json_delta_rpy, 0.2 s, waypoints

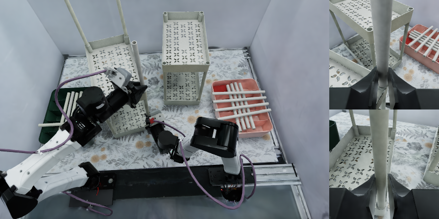R 260 51 128, 92 39 6, 39 -92 0, 15. L 257 50 353, 71 -70 -2, -70 -71 -1, 14. Camera -173 -25 929, 49 0 -87, -4 -100 -2

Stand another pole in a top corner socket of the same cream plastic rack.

{"right": {"position": {"x": 1.9, "y": -0.8, "z": -0.9}, "rotation": {"roll": -0.1, "pitch": 0.1, "yaw": -0.4}, "grip": 0.00}, "left": {"position": {"x": -0.4, "y": 0.8, "z": 4.5}, "rotation": {"roll": -2.3, "pitch": -1.9, "yaw": 0.0}, "grip": 0.38}}
